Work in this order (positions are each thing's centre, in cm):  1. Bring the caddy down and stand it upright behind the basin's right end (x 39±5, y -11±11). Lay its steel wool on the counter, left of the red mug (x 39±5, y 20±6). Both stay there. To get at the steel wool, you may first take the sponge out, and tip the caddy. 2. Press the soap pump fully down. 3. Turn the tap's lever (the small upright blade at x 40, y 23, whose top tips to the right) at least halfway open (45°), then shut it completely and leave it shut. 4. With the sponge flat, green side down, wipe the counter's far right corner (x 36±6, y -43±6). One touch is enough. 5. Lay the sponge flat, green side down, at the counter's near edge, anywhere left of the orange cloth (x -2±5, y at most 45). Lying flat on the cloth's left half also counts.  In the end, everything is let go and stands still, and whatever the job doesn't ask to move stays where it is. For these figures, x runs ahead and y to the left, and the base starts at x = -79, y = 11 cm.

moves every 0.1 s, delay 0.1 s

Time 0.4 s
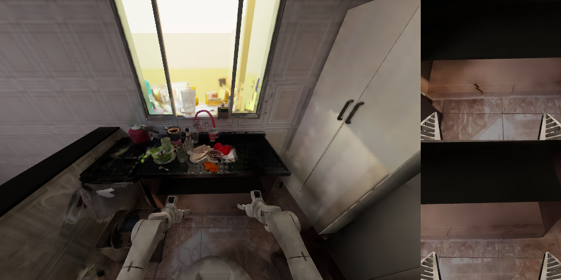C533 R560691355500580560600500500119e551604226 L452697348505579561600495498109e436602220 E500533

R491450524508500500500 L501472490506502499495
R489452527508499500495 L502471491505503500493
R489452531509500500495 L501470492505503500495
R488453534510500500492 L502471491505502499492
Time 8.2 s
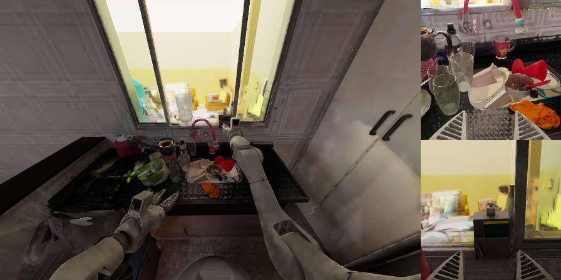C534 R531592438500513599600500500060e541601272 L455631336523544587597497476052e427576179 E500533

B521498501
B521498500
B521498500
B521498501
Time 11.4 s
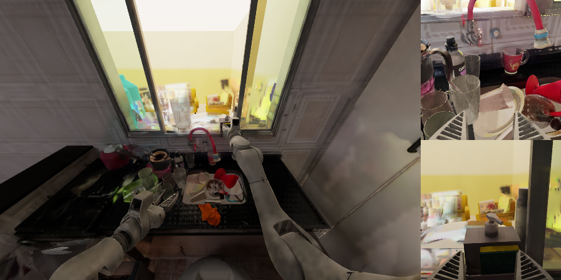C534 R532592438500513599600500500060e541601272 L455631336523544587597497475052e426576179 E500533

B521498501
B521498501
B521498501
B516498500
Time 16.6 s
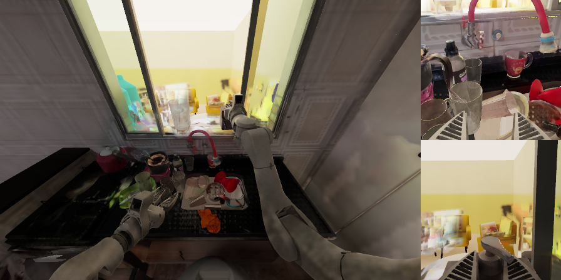C534 R530556430500503600600500500028e542597276 L454631332523544587597497476052e426576175 E500533

R498498499
hold
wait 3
R502504501e501501499
R508519502499500501490e503505493
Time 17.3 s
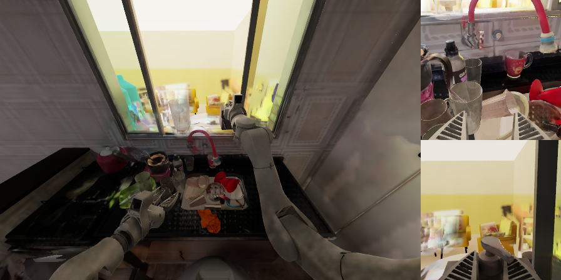C534 R529556430500503600600500500028e543598275 L454631332523544587597497476052e426576175 E500533

R517540503497501502490e507510485
R528560503496502503490e511515477
R534576499496502503490e514518469
R541589491496503503490e517519461
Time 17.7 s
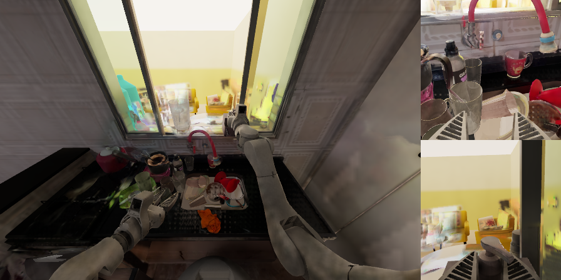C534 R539577431502506600600504498028e546603267 L454631332523544587597497476052e426576175 E500533

R547597482496504502490e519519455
R554600472496504501490e520517451
R557598461496504500490e520513448
R558592451497504499490e520509447
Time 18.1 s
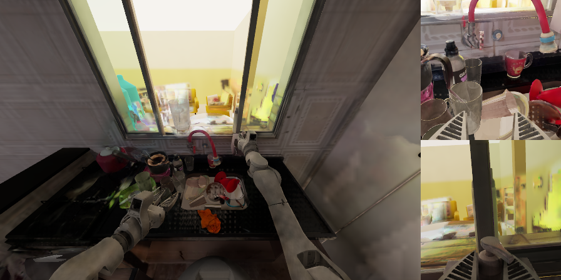C534 R560614421508511599600506492028e554609250 L454631332523544587597497476052e426576175 E500533

R557583445497503498490e520506449
R554571442497503497490e519502452
R548558444498502497490e517499458
R539544450499501497490e514497465
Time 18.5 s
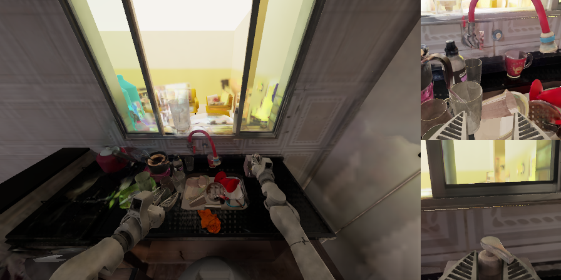C534 R582643399512513598599502488028e560610232 L454631332523544587597497476052e426576175 E500533

R530530460499501497490e510497473
R518517475e506498484
R508507490e503499493
R504501498
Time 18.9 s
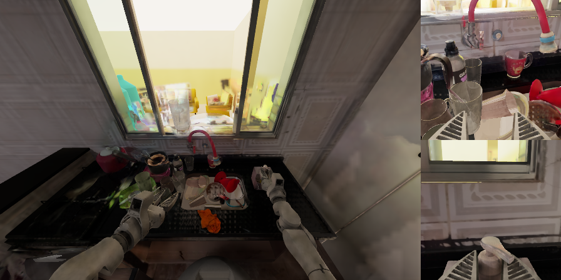C534 R589651388513514598599499487028e563610224 L454631332523544587597497476052e426576175 E500533

R503499499
R502499499
R502499500
R503498500
R502499500
hold
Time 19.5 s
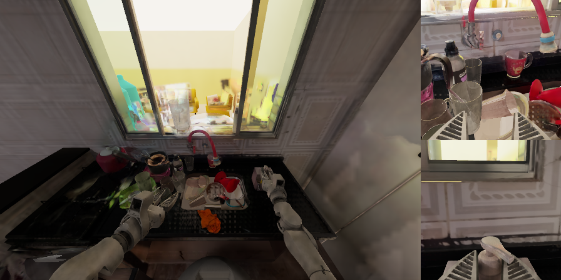C534 R590651388513514598599499487028e564610223 L454631332523544587597497476052e426576175 E500533

hold
hold
hold
R501502500
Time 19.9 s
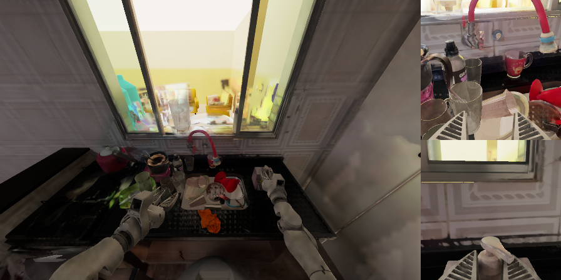C534 R590651388513514598599499487028e564610223 L454631332523544587597497476052e426576175 E500533

R501504500
R501504501
R500502502
R500502502
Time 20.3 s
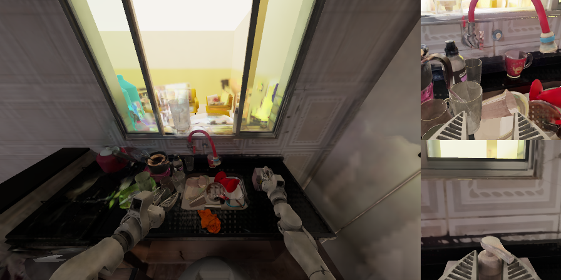C534 R590653388513514598599499487028e564610224 L454631332523544587597497476052e426576175 E500533

R499502502
R499501501
R499501501
R499502502
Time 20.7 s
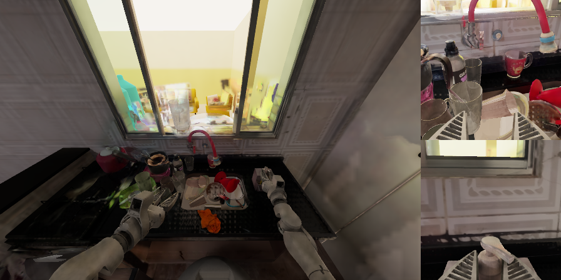C534 R591654388513514598599499487028e564610224 L454631332523544587597497476052e426576175 E500533

R498502502
R498501501
R498502501
R498503501
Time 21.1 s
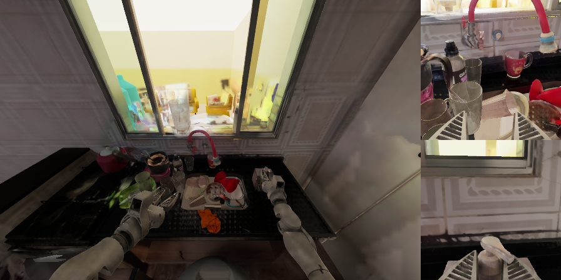C534 R591654388513513598599499487028e563610225 L454631332523544587597497476052e426576175 E500533

R498504501
R497505500
R497505500
R497506500
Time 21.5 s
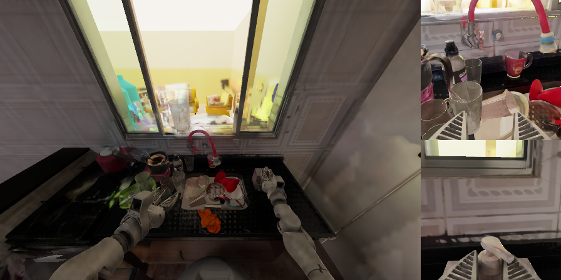C534 R591654388514513598599500486028e563610226 L454631332523544587597497476052e426576175 E500533

R497506500
R497506500
R497505500
R496505500
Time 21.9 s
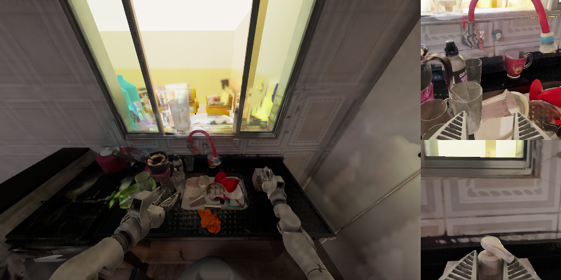C534 R591654389514512598599500486028e563610226 L454631332523544587597497476052e426576175 E500533

R496505500
R497505499
R498505499
R498505499
R498505499
R498505499499500500521
